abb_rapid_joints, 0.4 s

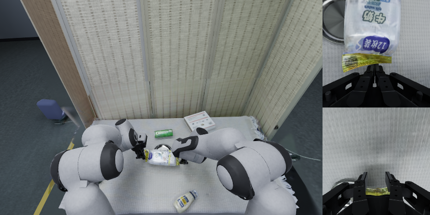R joints 9 16 13 -139 34 159 37, 474 -47 69, 3 28 -96, -100 4 -2, 34. L joints 25 19 -24 -131 -15 138 59, 489 205 75, -16 -31 -94, -99 3 16, 1. Camera -69 48 1106, 70 3 -71, 1 -100 -3
T_ROB_R: MoveAbsJ [9.0,16.0,12.7,-138.8,33.5,158.9,36.7], vmax, fine, tool0;
T_ROB_R: g_MoveTo 34.2;
T_ROB_L: MoveAbsJ [25.1,19.5,-23.8,-130.8,-14.7,137.7,58.6], vmax, fine, tool0;
T_ROB_L: g_MoveTo 1.3;

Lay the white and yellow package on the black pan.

T_ROB_R: MoveAbsJ [8.2,21.1,10.6,-129.2,29.2,152.6,37.2], vmax, fine, tool0;
T_ROB_L: MoveAbsJ [22.3,25.9,-22.3,-120.8,-11.4,132.6,53.6], vmax, fine, tool0;
T_ROB_L: g_MoveTo 0.3;
